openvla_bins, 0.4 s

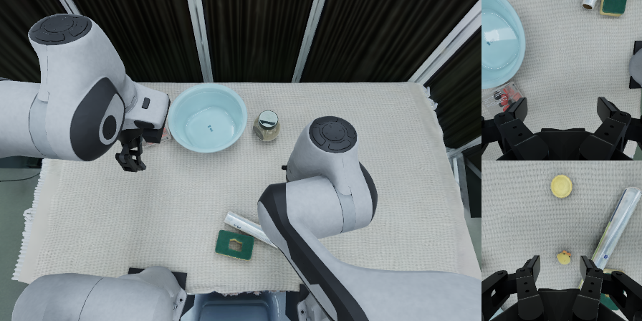R 139 79 700, 1 36 93, -8 93 -36, 51. L -218 -27 619, -2 40 92, -11 91 -40, 85. Camera 855, 0 -36 -93

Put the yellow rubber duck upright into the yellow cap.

92 155 182 128 128 128 153 128 128 128 128 128 128 255
